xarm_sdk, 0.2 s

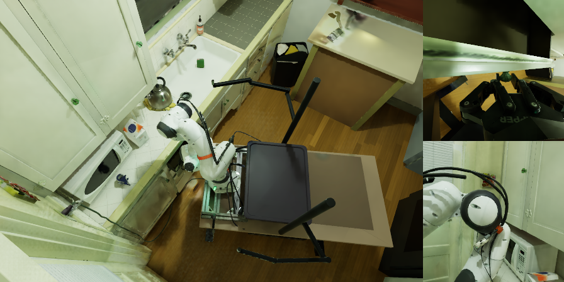R 177 -264 -150, -2 -66 -75, -36 -70 62, 33. Camera -25 549 1644, 5 -46 -89, -99 -11 0
arm.set_servo_cartesian([177.4, -264.3, -149.6, 140.6, -12.6, -16.9])
arm.set_gripper_position(321)

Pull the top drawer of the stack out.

arm.set_servo_cartesian([125.4, -237.6, -148.3, 141.6, -5.7, -22.1])
arm.set_gripper_position(0)
